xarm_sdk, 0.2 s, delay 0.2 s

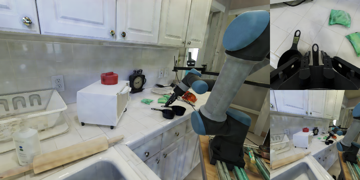R 364 -179 64, 52 5 -85, 9 -100 0, 31. Camera 232 743 440, 38 -88 -30, -91 -41 5
arm.set_servo_cartesian([364.2, -178.6, 64.0, -180.0, -31.5, 4.9])
arm.set_gripper_position(308)

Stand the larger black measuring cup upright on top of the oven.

arm.set_servo_cartesian([367.4, -178.1, 58.7, -180.0, -31.3, 5.0])
arm.set_gripper_position(307)
